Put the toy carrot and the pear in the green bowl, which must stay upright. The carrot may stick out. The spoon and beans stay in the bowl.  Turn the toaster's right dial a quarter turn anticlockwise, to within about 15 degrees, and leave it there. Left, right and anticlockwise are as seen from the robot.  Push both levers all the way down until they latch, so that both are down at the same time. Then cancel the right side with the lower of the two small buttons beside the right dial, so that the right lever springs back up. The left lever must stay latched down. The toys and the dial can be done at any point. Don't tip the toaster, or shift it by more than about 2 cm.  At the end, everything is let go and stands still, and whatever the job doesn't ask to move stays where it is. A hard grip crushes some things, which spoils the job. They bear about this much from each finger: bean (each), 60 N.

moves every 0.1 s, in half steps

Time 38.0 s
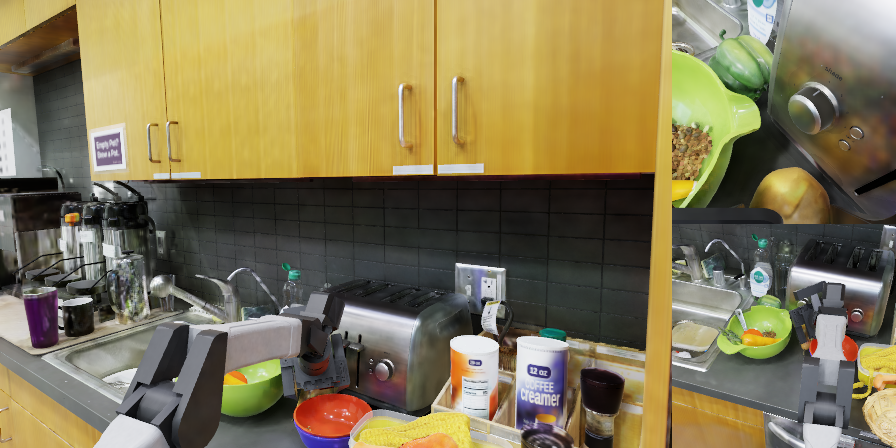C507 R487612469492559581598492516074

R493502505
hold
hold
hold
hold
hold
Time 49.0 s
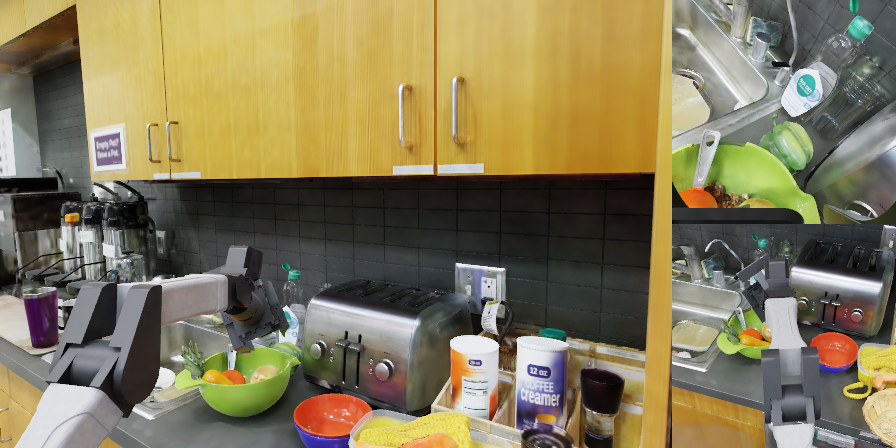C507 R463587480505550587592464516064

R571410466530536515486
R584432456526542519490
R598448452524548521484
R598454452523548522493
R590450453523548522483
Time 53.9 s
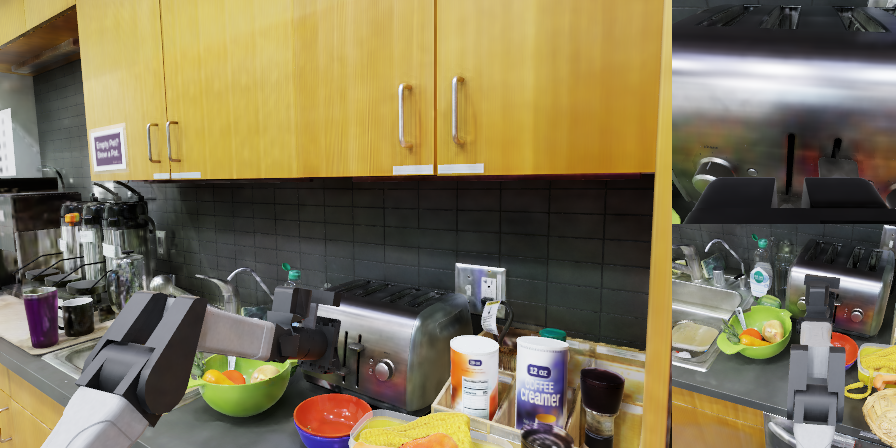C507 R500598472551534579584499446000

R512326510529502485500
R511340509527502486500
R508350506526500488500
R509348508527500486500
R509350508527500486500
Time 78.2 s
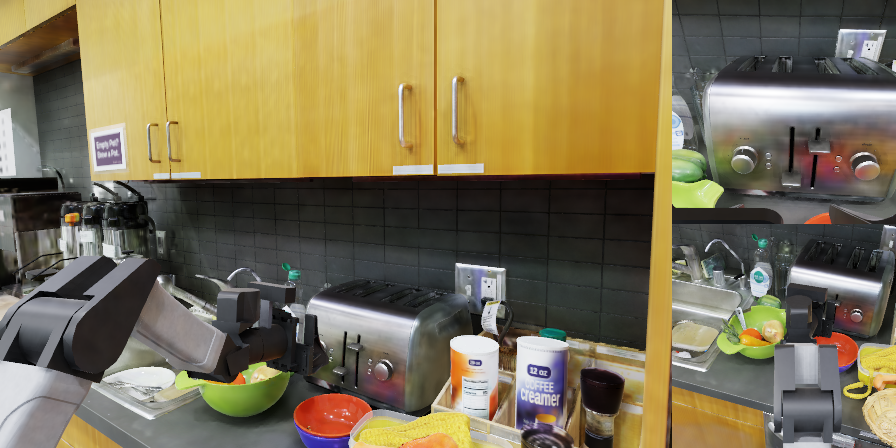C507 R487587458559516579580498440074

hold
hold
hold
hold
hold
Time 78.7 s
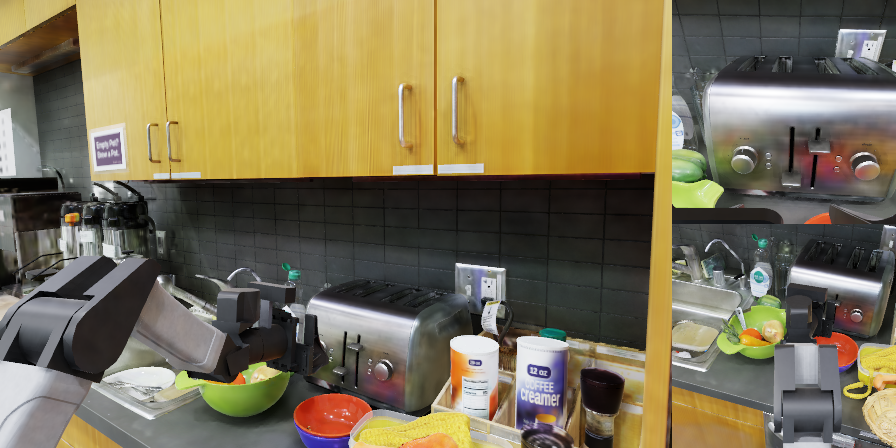C507 R487587458559516579580498440074

done
